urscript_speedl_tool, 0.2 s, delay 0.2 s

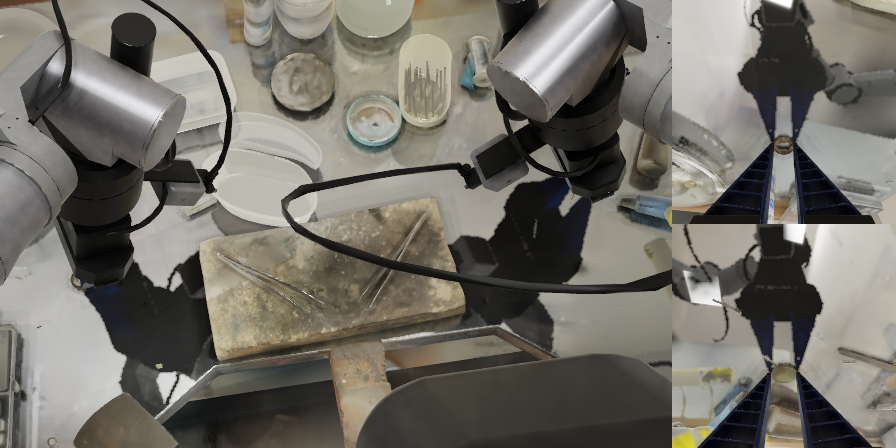R 258 970 543, 20 98 7, -32 0 95, 27. L -249 970 431, -18 98 -8, 43 0 -90, 21. Camera 982, 0 89 45, 100 0 0

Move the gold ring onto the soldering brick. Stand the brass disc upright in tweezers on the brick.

speedl(in_tool([0.006, -0.005, -0.041, -0.09, 0.23, 0.13]), a=5) # right
rq_move(255) # right
speedl(in_tool([0.002, 0.007, -0.039, 0.04, 0.22, -0.09]), a=5) # left
rq_move(255) # left
